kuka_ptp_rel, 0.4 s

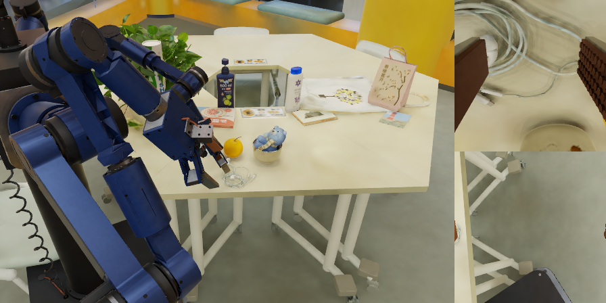R joints 98 -49 -153 -59 -145 -86, 238 -506 383, 56 -1 -83, -52 -78 -35, 75. L joints -5 118 -25 102 -66 -68, 463 -111 46, 41 -4 -91, 10 99 0, 50. Camera -9 -998 802, 40 72 -57, 87 -49 0

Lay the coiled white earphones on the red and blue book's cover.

L: PTP_REL {A1 2.71, A2 2.21, A3 3.79, A4 2.78, A5 4.09, A6 4.53}
L: GRIP(51.4)
